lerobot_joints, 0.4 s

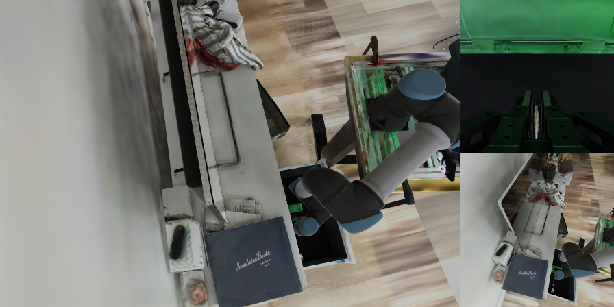R joints -140 10 87 -188 -90 120, 273 401 96, 0 0 -100, -99 -16 0, 7. Camera 621 479 1615, -1 -32 -95, -100 1 1
{"j1.pos": -140.3, "j2.pos": 10.4, "j3.pos": 87.3, "j4.pos": -187.8, "j5.pos": -89.8, "j6.pos": 120.4, "grip.pos": 9}

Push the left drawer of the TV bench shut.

{"j1.pos": -140.4, "j2.pos": 10.6, "j3.pos": 87.2, "j4.pos": -187.3, "j5.pos": -89.6, "j6.pos": 120.3, "grip.pos": 31}
